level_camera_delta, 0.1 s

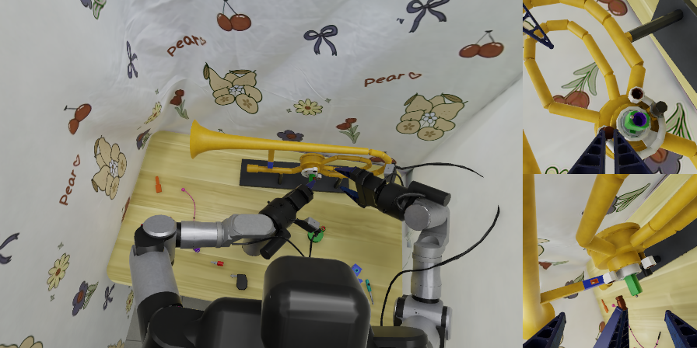R 257 1038 455, -58 52 63, 34 86 -38, 80. L 178 1083 460, 65 37 66, -46 88 -4, 9. Camera 1292, 1 91 41, 100 -1 0

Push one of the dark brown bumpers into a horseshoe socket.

R500500500500500500499 L502499505504503502491
